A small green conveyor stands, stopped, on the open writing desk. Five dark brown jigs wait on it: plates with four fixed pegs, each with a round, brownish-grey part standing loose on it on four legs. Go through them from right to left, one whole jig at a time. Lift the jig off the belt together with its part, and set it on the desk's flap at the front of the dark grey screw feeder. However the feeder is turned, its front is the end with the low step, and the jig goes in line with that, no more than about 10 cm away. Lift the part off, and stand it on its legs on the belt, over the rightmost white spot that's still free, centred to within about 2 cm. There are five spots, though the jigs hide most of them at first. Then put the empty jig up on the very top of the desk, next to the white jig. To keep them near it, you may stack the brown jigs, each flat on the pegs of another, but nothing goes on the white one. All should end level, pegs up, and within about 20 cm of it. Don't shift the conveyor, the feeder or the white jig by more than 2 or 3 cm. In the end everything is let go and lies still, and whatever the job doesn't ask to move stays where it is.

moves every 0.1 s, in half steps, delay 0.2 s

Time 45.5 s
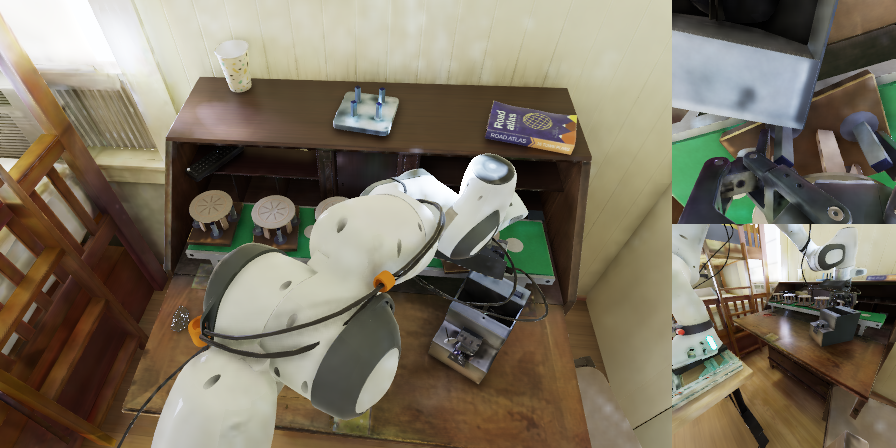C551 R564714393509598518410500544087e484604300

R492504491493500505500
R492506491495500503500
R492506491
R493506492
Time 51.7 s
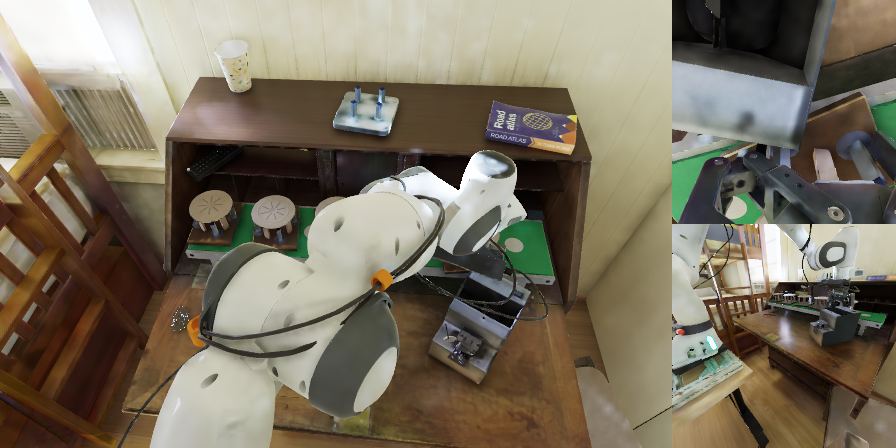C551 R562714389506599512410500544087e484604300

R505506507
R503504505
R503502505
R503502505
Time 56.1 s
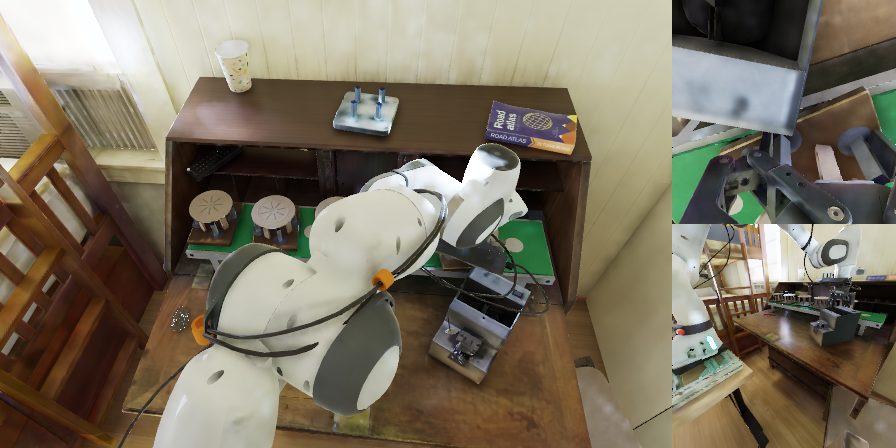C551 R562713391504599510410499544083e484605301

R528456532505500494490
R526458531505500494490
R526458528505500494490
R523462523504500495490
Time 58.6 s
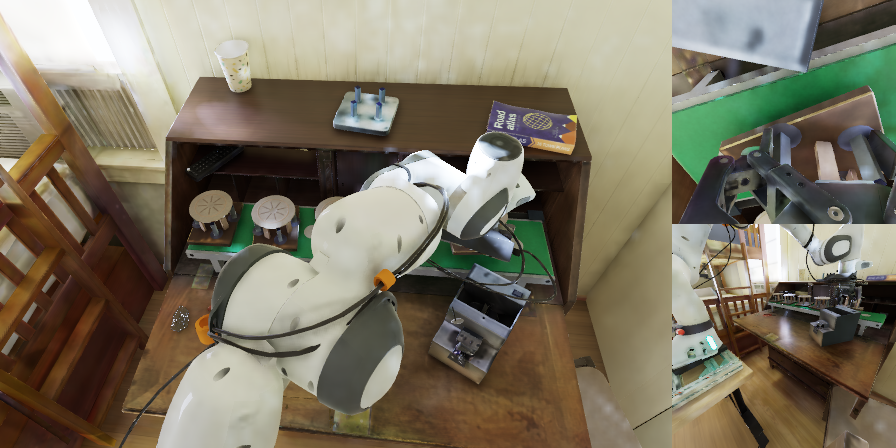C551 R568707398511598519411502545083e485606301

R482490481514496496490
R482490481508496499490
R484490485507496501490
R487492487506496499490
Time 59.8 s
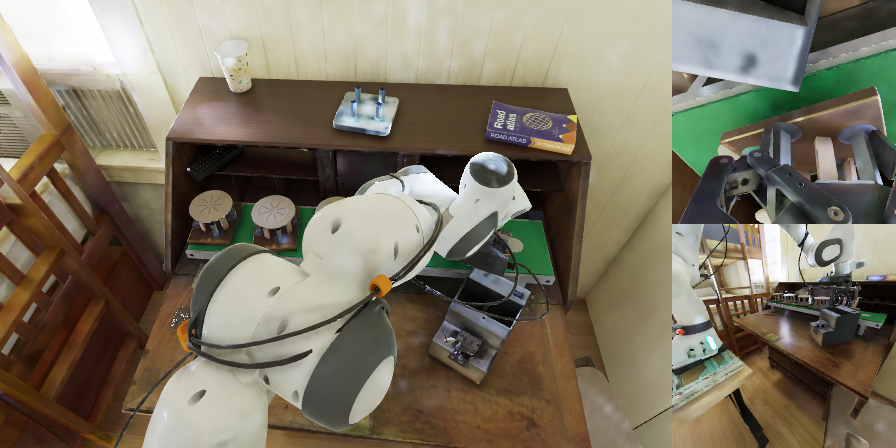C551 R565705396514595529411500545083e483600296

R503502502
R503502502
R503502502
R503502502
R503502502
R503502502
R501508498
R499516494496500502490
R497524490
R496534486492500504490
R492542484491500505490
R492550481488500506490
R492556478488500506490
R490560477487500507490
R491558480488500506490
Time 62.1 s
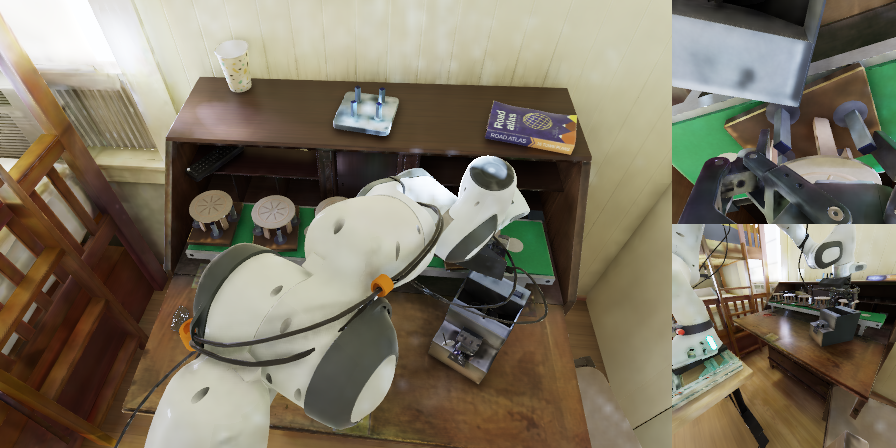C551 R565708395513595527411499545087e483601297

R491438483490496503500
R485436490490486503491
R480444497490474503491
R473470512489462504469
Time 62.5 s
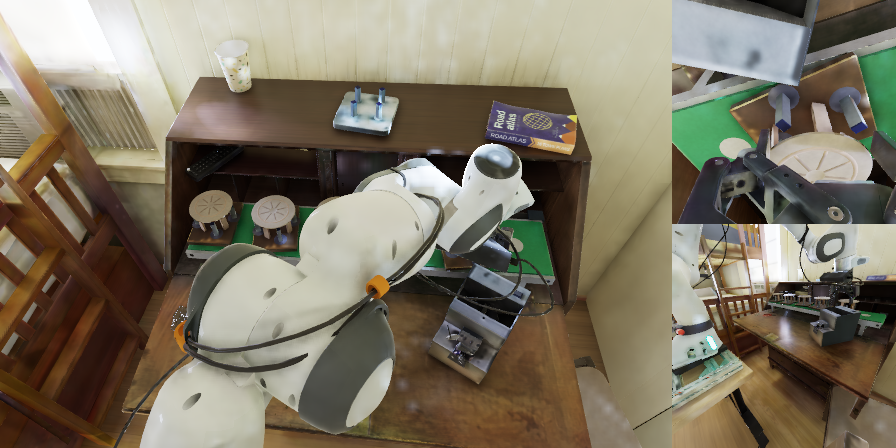C551 R565700395512596527410500543086e482599295

R467494525488454503475
R466512537488450503460
R468522544488448503468
R473532547489446501471
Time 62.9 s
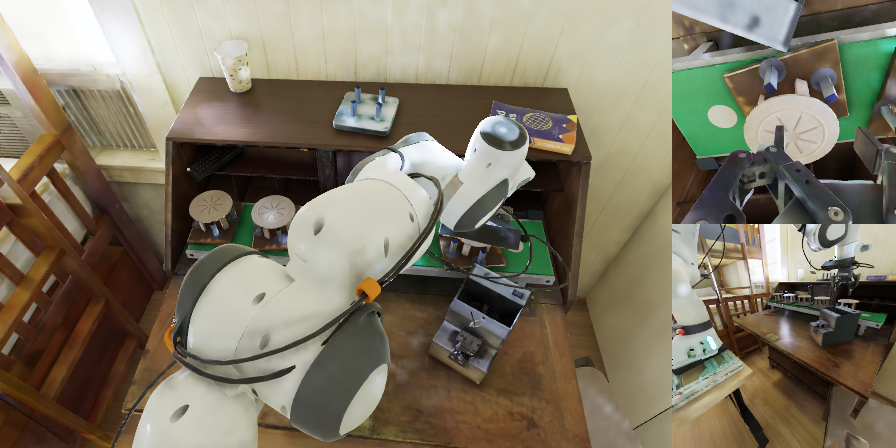C551 R561691398508596527404500527059e481597294

R477538551489446501481
R490540535490462503491
R492540532490464503495
R493538528492466501495
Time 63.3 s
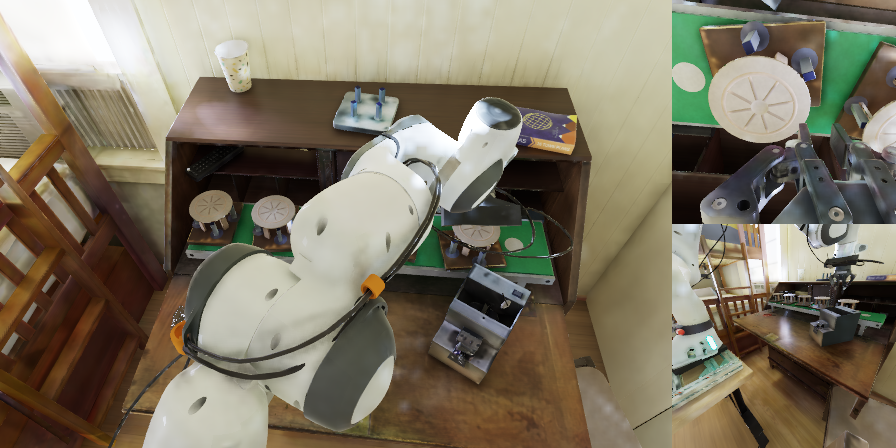C551 R555689406501597526400501502025e482600296

R492538527492468501500
R495536519492476501500
R497542513492480501500
R501548508492482501500
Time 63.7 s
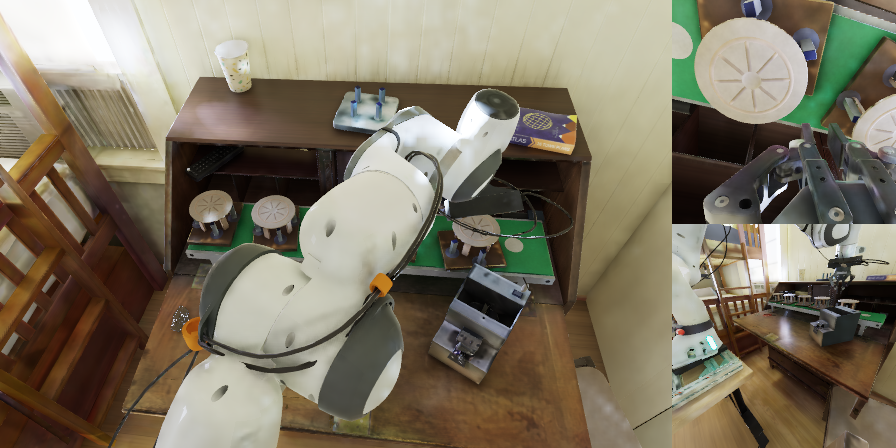C551 R552690410498597525401501486020e484604299

R501552506492482501500
R501554506492482501500
R499554504492482501500
R499552504492484501500
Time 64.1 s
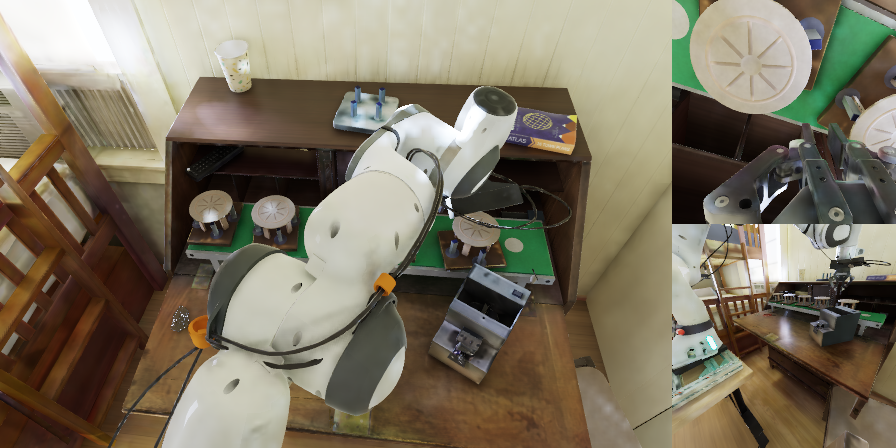C551 R552691413496597524403502477020e486606301

R500546500492488504500
R502542497492492504500
R504538495493494502500
R505536494493496502500
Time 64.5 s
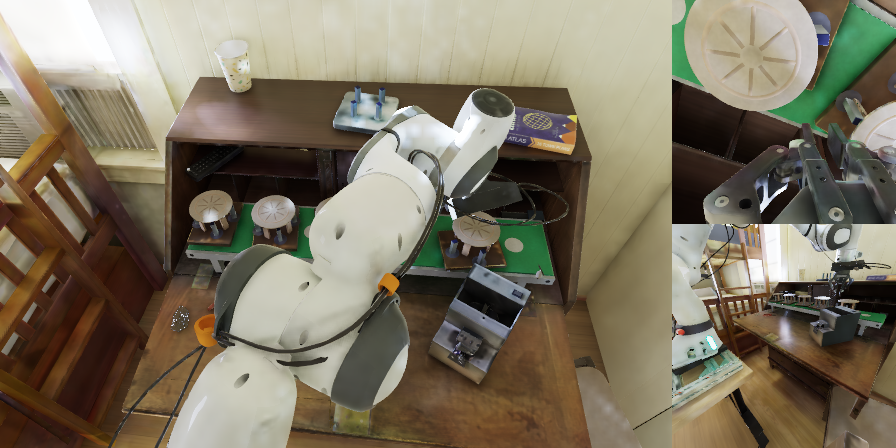C551 R551694414495597523404502471020e486609302

R502534494493498502500
R501534493493498502500
R502532494494498501500
R502522497
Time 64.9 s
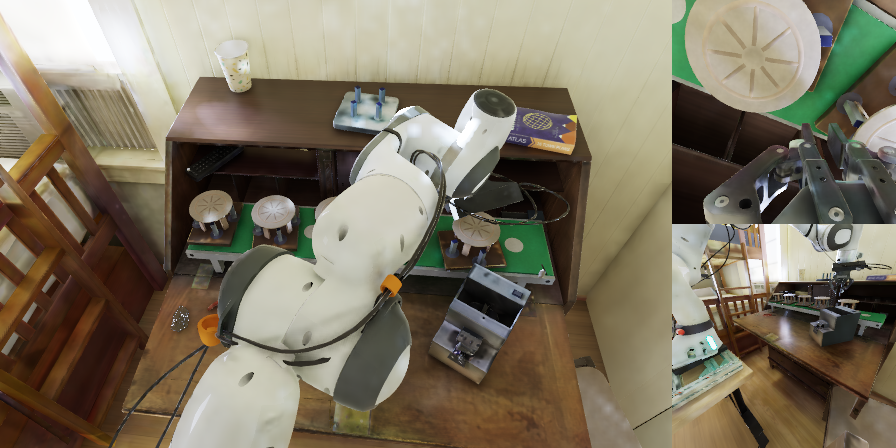C551 R551695414494597522405501470020e487610302

R501510498
hold
R500494500
R498494499
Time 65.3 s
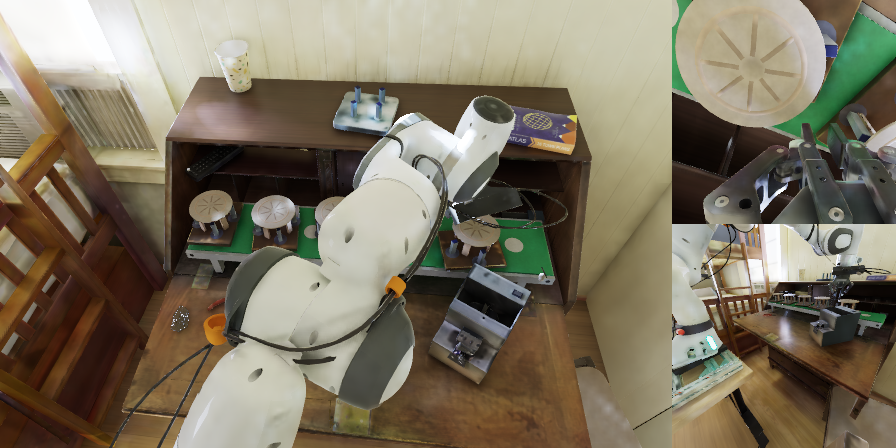C551 R551699413494598520405500469020e488612303

R498496499
hold
R497500498
hold
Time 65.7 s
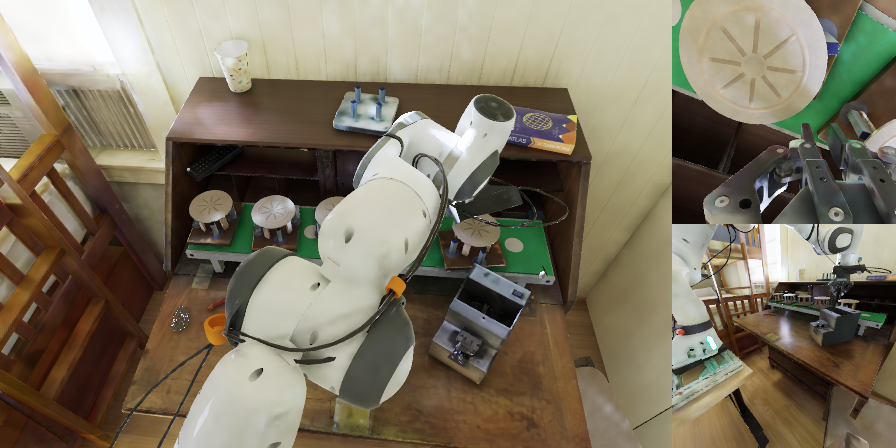C551 R552698414494598520405500469020e488612303

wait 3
R502506497
R507510498
R512512494
R517512491
R517512491
R517510491
R517508491
R513506493
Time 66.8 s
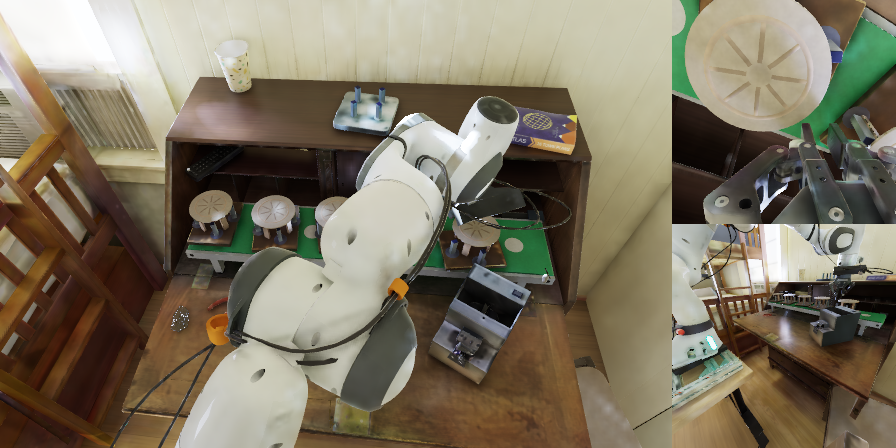C551 R553699412494598520405500470020e489612303

R515508491
R516508490
R515508491
R513508493
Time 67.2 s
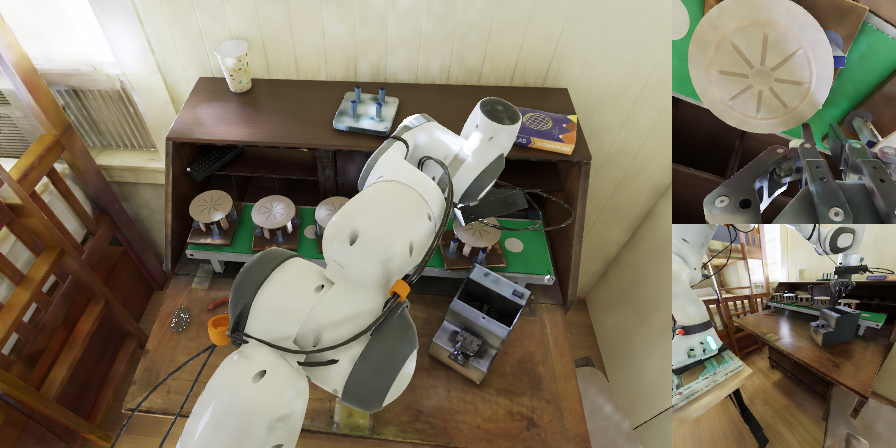C551 R554699412494598520405500470020e489612303

R509508495
R508508496
R507508498
R507508498
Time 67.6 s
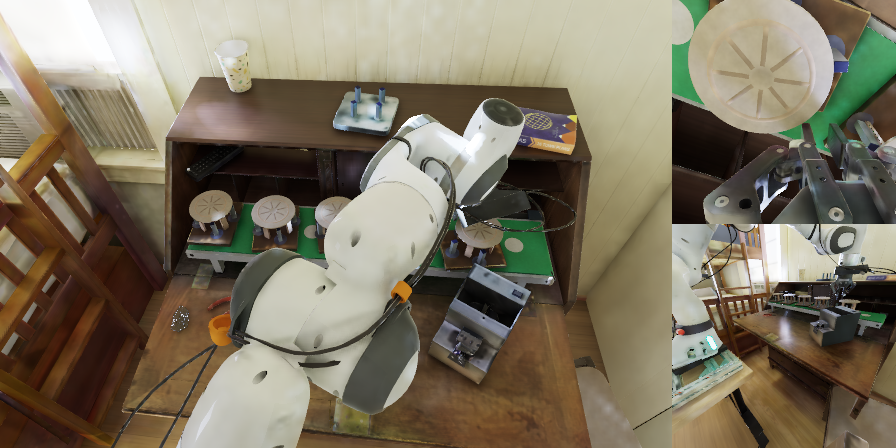C551 R555699411494598520405500470020e490612303

R507508498
R506506499
R503504500
hold
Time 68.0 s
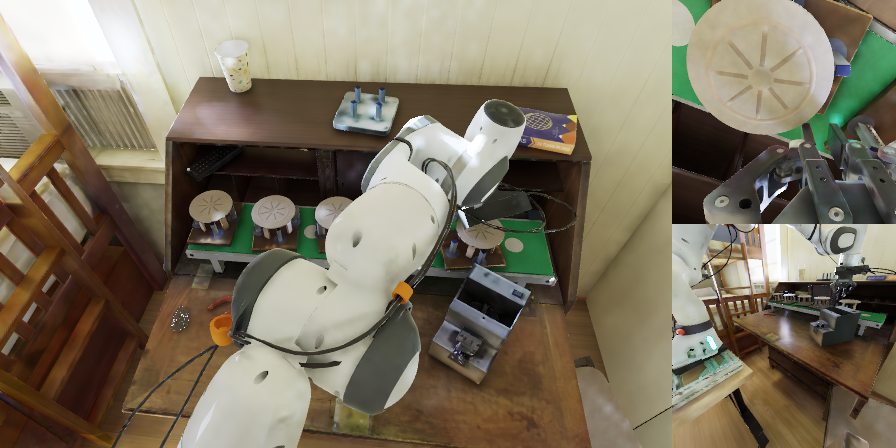C551 R556700411494598520405500469020e490612303

R500498503
R500498503
R500498503
R500498503
R500498503
R500498503
R500498503
R500498503
R489498488494500498500
R476498473490502497500
R470496451479502494500
R468494428471502492500
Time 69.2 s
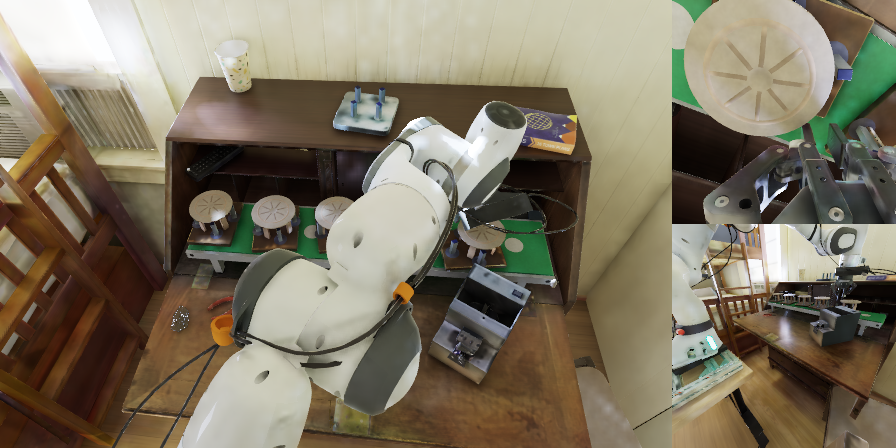C551 R556700410494598519405500469020e490612303

R471490434475502493500
R479488430475504493500
R488488429477504494500
R493492431477504494500
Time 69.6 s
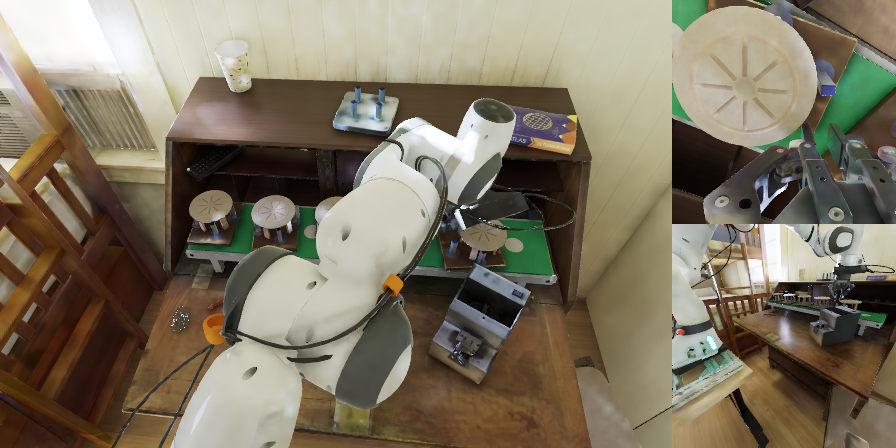C551 R554701406496599511405500467020e488611303

R498492445482504494500
R504494453487506494500
R512496459488506496500
R518496461490506497500
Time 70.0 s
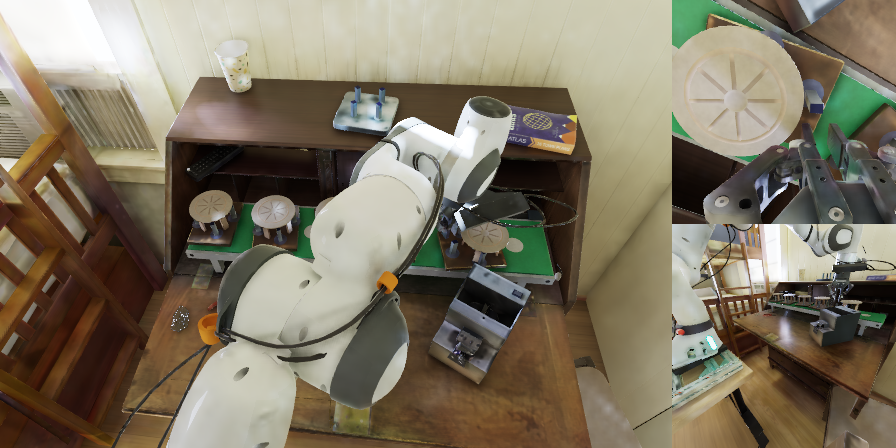C551 R554701401498600505406500467020e487610303

R524496463490506497500
R529496464490506497500
R533496468490506497500
R532498472491506495500
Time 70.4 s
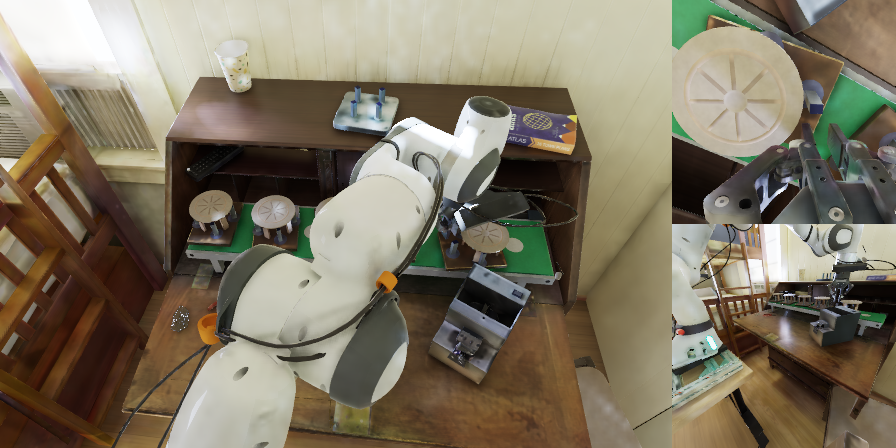C551 R554701401498600504406500467020e486610303

R525498481492504497500
R517500485494504498500
R516502487494504498500
R514502486494504498500
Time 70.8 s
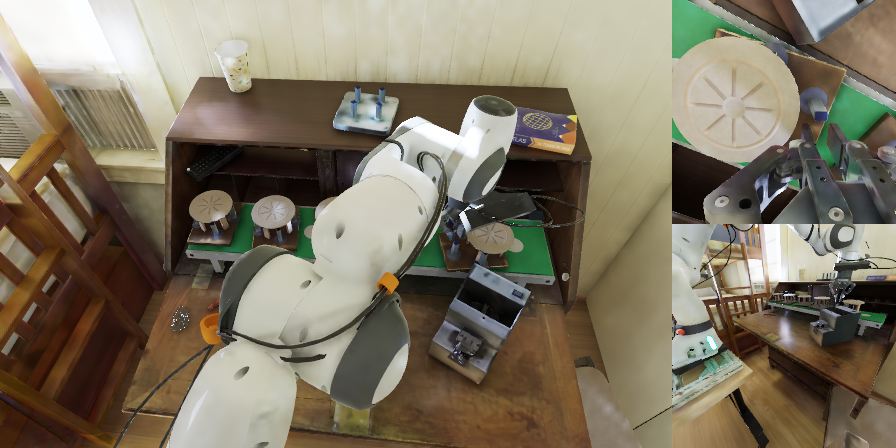C551 R557700399499600503405500468020e487610303

R514502486494504498500
R514502486494504498500
R513502487
R510502490
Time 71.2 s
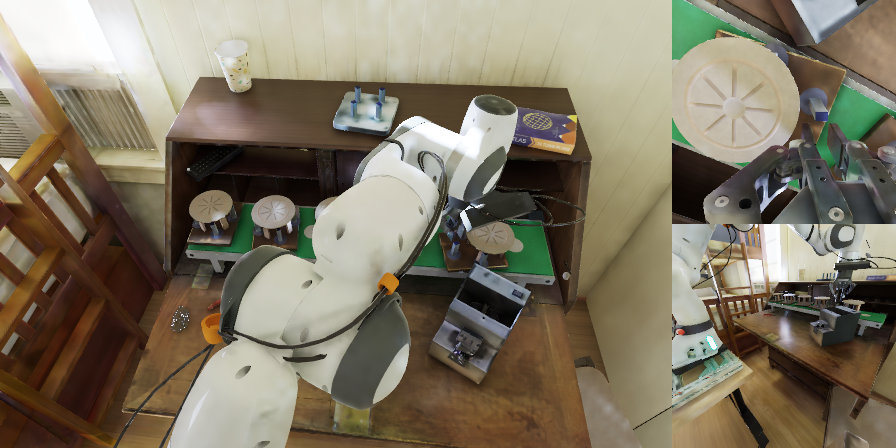C551 R557700399499600501405499468020e487610303

R509504492
R508504493
R504502495
R495502503
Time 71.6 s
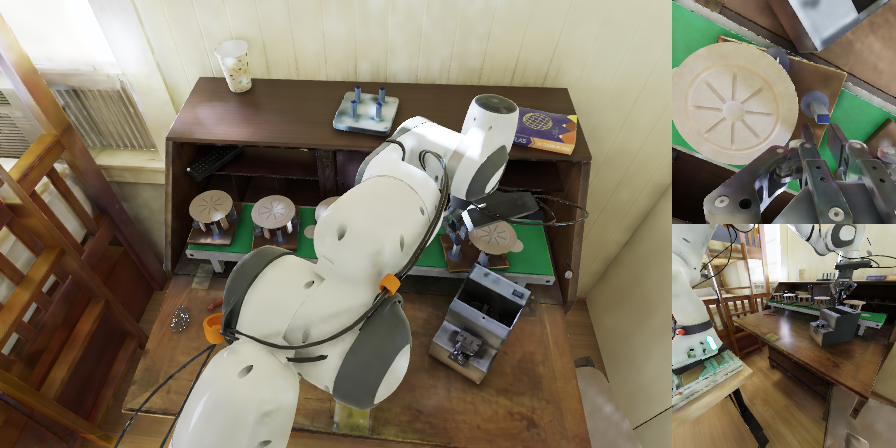C551 R558700397500600500405500469020e488611303

R488500511
R486500512
R488498511
R491496508
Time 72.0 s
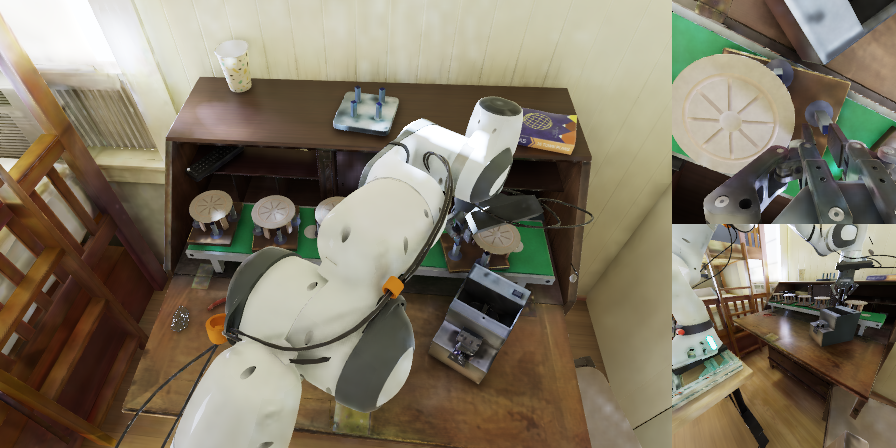C551 R560700396500600499405500470020e488611303

R495496506
R498496503
hold
hold
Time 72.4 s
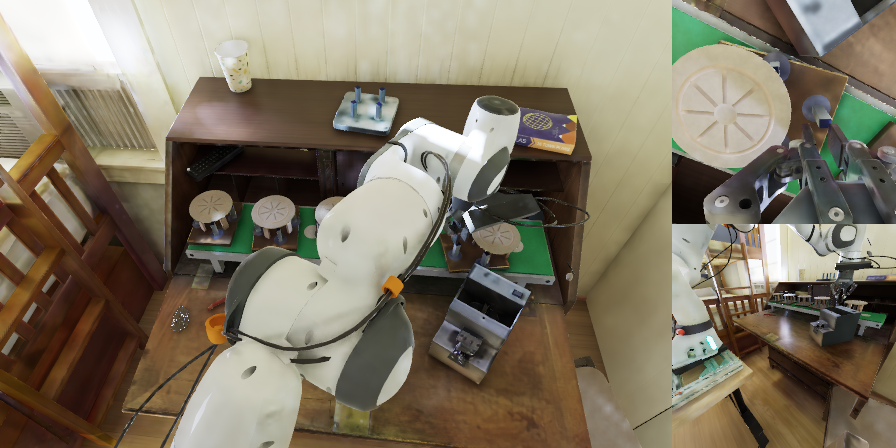C551 R559700397500600499405499470020e488611303

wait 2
R505474497504500495500
R514450496508500493500
R537444486512500489500
R555448475514500486500
R570464463515498484500
R576482456514496486500
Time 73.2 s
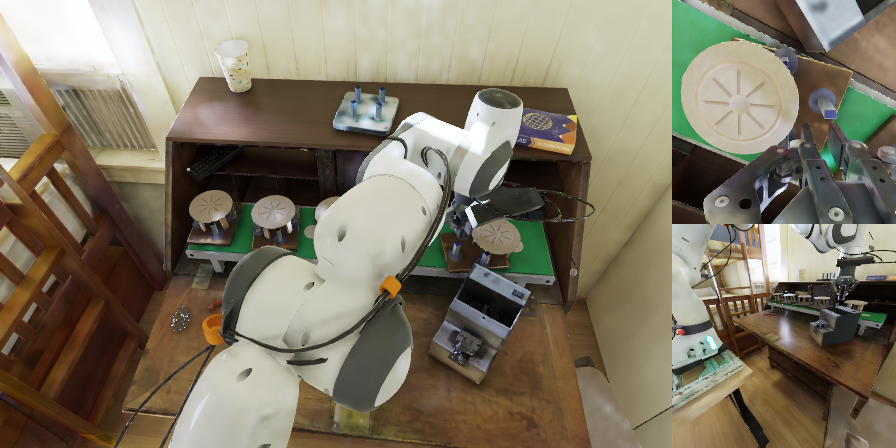C551 R561695398503600503405504470020e488610302

R575494450512494489500
R574500452512494489500
R573500453512494489500
R570502456512494489500
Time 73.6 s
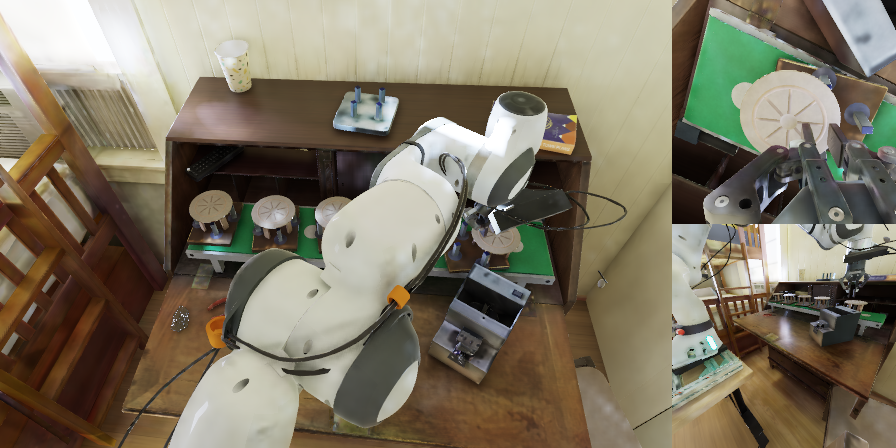C551 R574692395510599509405512472020e489608299

R545500466508494493500
R539502470507494495500
R537502476507494495500
R537504479507494495500
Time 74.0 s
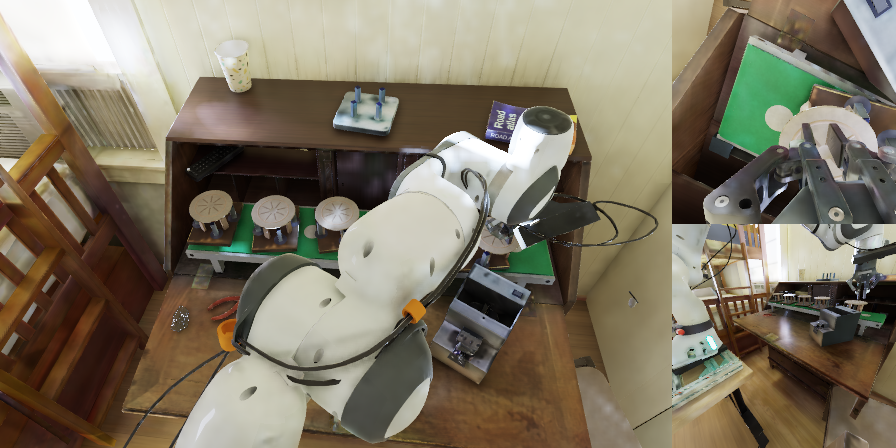C551 R585692390515598513405518473020e492608296

R531506481505494497500
R525514484506494499500
R523520487506494499500
R522522492506494499500
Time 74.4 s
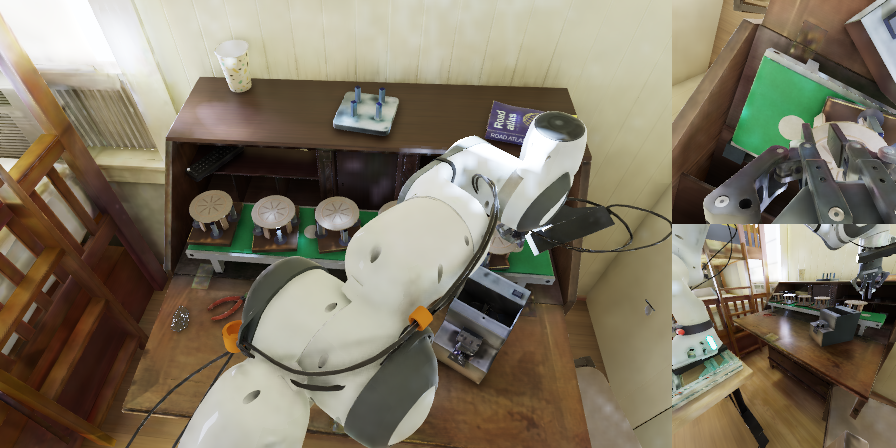C551 R590691387517597515406520473020e493608295

R521522493503494500500
R521522493503494500500
R521518496503494500500
R525516497506494499500
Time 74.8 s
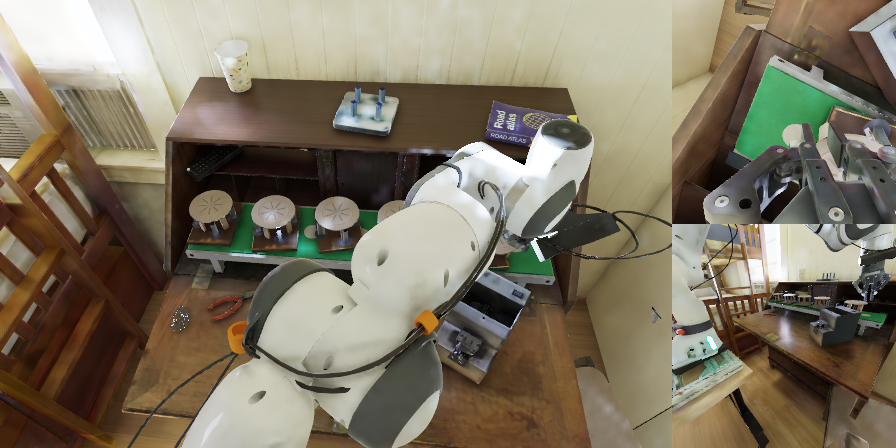C551 R592694385517597515406520473020e495609295

R523512500506494499500
R519508502506494499500
R513506503504494498500
R511504506504494498500
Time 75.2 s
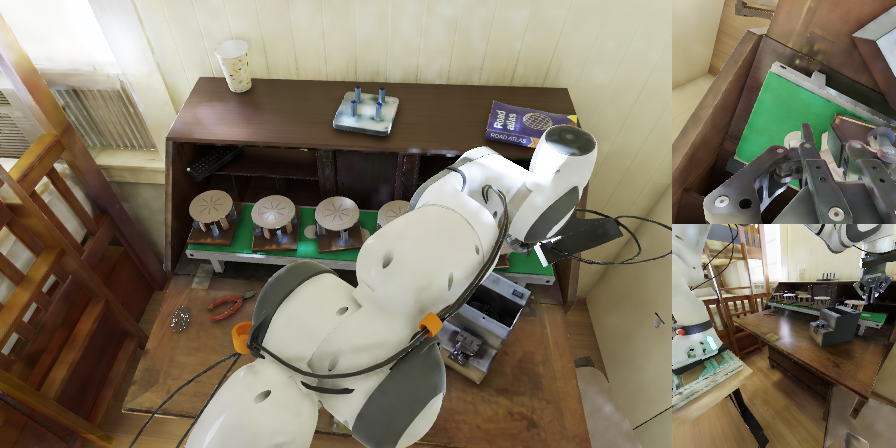C551 R593695384517597515406520473020e496609295

R509504505504494498500
R508504503
R507504501
R506502499
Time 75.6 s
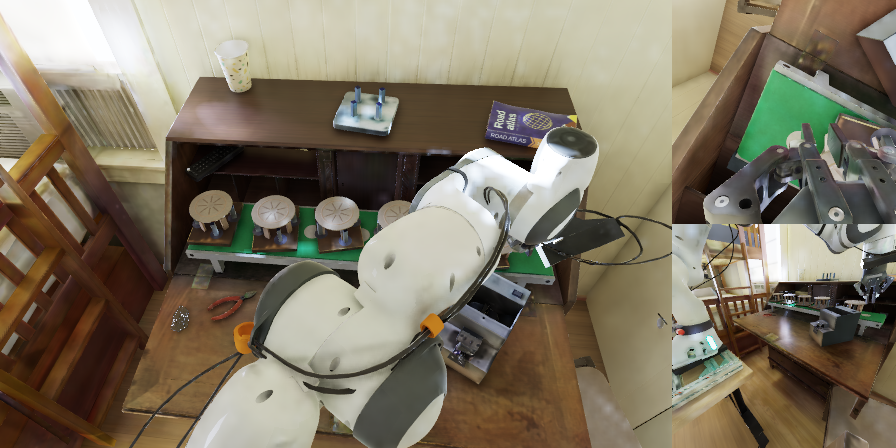C551 R594696385517597516406521472020e496610295

hold
hold
hold
hold
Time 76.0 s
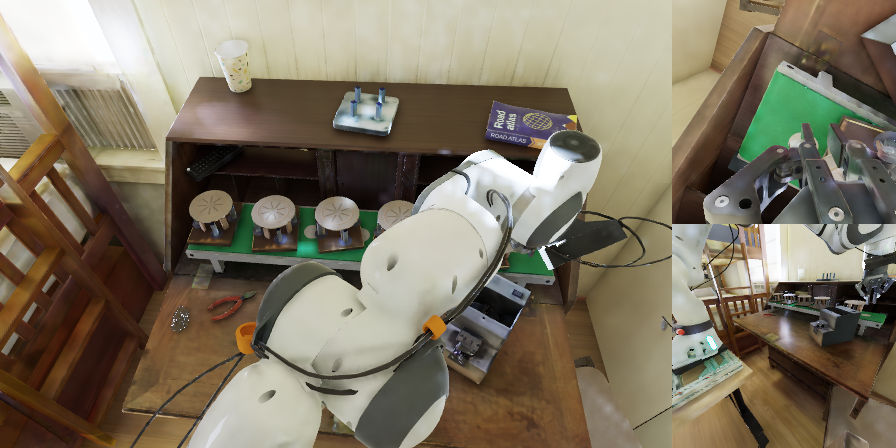C551 R595696385517597517407522471020e496610295

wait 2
R497508500
R496516502
R496522502
R496526502
R491520505
R487512510
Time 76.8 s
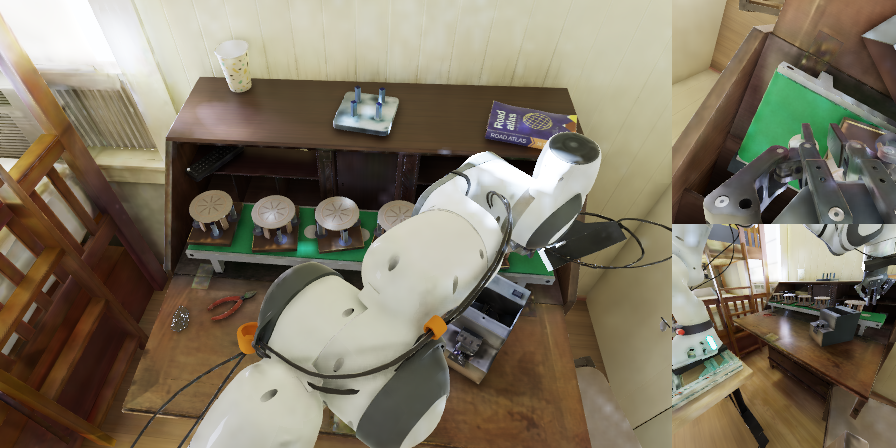C551 R595698385517597517407522471020e497611295

R483504512
R482500514
R480500515
R482500514
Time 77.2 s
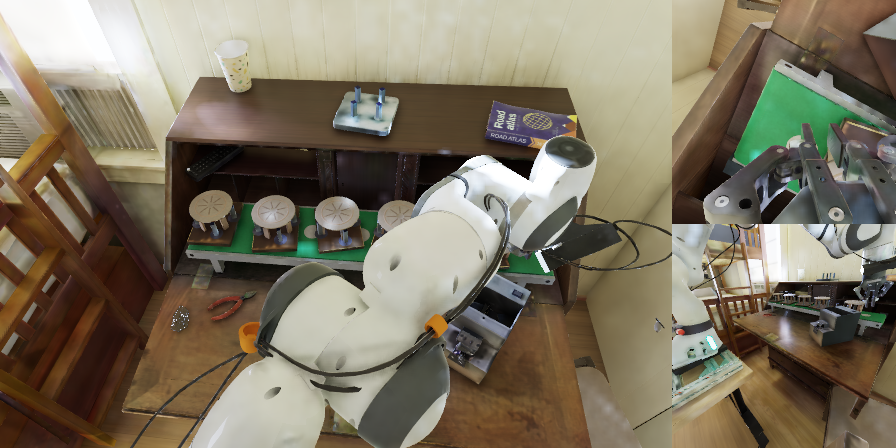C551 R595700386517597517407522470020e497612296

R482500514
R482500514
R482500514
R480500515
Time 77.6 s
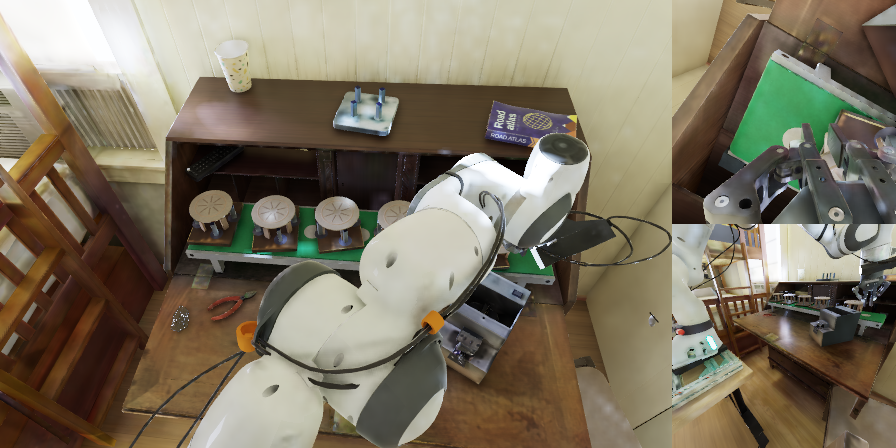C551 R593700388517597517407522469020e496612296

R483500512
R487500507
R490500503
R492500501
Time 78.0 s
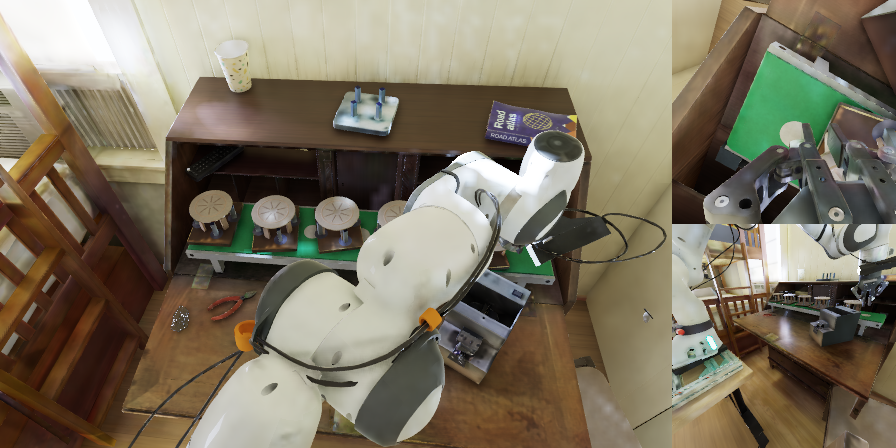C551 R591700390517597518407522469020e496612297

R492500501
R492500501
R492500501
R493500499
